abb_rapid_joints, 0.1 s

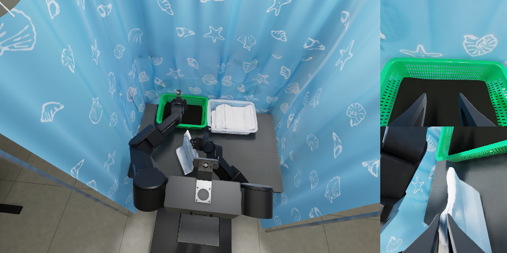R joints -20 3 47 -127 -37 -59 69, 344 61 257, 48 69 -55, 20 -69 -69, 9. L joints 51 -22 -56 73 51 41 -34, 663 167 205, 85 -1 -53, 2 -100 4, 40. Camera -161 42 1257, 51 3 -86, 9 -100 2
T_ROB_R: MoveAbsJ [-20.3,3.1,47.3,-126.6,-36.9,-59.3,68.5], vmax, fine, tool0;
T_ROB_R: g_MoveTo 9.1;
T_ROB_L: MoveAbsJ [50.7,-21.9,-56.0,73.4,51.1,40.7,-34.4], vmax, fine, tool0;
T_ROB_L: g_MoveTo 40.2;

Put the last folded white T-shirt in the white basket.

T_ROB_R: MoveAbsJ [-27.4,2.0,37.6,-128.6,-41.9,-62.1,74.0], vmax, fine, tool0;
T_ROB_R: g_MoveTo 0.0;
T_ROB_L: g_MoveTo 40.1;
